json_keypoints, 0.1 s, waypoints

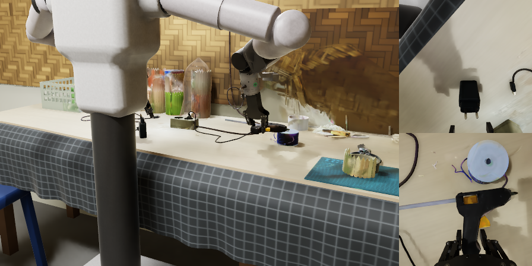R 339 -340 75, 29 -9 -95, -30 -95 0, 31. L 308 83 95, 22 -28 -94, 74 67 -2, 56. Camera -920 -738 408, 87 43 -26, 44 -90 0
{"right": {"points": [303.9, -329.0, 189.5, 346.7, -315.3, 75.3, 331.1, -364.3, 75.2]}, "left": {"points": [281.1, 115.6, 207.6, 335.7, 107.9, 94.5, 279.6, 57.2, 96.2]}}

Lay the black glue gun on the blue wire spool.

{"right": {"points": [352.4, -364.5, 198.4, 390.8, -366.3, 84.3, 384.7, -385.4, 84.3]}, "left": {"points": [281.6, 116.7, 207.6, 335.7, 108.9, 94.3, 279.8, 58.1, 96.2]}}
